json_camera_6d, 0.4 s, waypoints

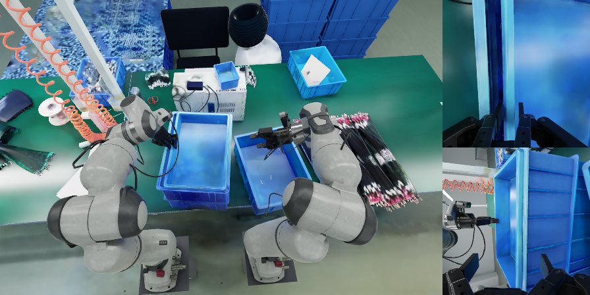R 149 -27 1077, -90 16 41, 43 46 77, 88. L -240 -4 1152, 32 48 82, 95 -11 -30, 26. Camera 1347, -1 -49 -87
{"right": {"position": [0.149, -0.027, 1.077], "rotation": [0.065, -0.871, 0.486, 0.435, 0.463, 0.772], "gripper": 0.088}, "left": {"position": [-0.240, -0.004, 1.152], "rotation": [0.053, -0.870, 0.490, 0.946, -0.114, -0.304], "gripper": 0.026}}

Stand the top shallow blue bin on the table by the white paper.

{"right": {"position": [0.150, -0.026, 1.075], "rotation": [0.065, -0.870, 0.489, 0.435, 0.466, 0.771], "gripper": 0.088}, "left": {"position": [-0.235, 0.001, 1.163], "rotation": [0.053, -0.871, 0.489, 0.945, -0.114, -0.305], "gripper": 0.026}}
